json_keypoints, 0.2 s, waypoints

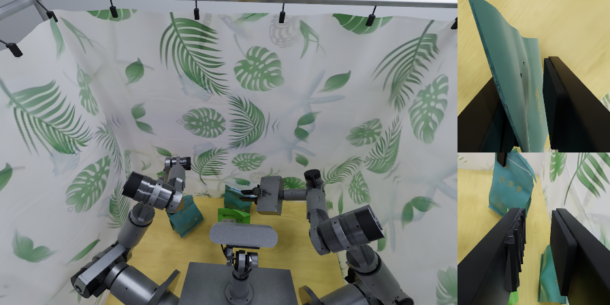R 349 -15 318, 22 81 -54, 97 -14 18, 19. L 323 307 197, -15 10 -98, 76 65 -5, 14. Camera -109 22 1135, 65 4 -76, 7 -100 1
{"right": {"points": [323.0, -113.1, 383.0, 330.1, -12.6, 314.9, 368.4, -18.3, 321.9]}, "left": {"points": [340.5, 294.8, 314.7, 335.5, 317.3, 195.7, 309.9, 295.7, 197.5]}}

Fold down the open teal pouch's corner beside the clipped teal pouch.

{"right": {"points": [300.4, -53.8, 367.5, 308.8, 41.9, 293.0, 346.2, 37.2, 301.2]}, "left": {"points": [336.1, 254.0, 318.0, 323.1, 271.0, 199.5, 305.1, 262.5, 202.0]}}
